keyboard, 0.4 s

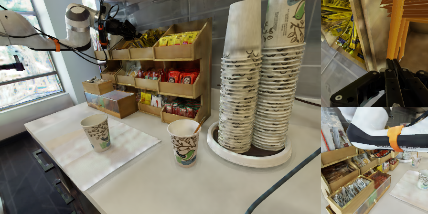R -97 -25 876, 91 42 -1, -25 55 79, 5. Camera 335, -4 39 92, 99 11 0

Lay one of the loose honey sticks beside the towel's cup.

> a3 r7 w5 x3
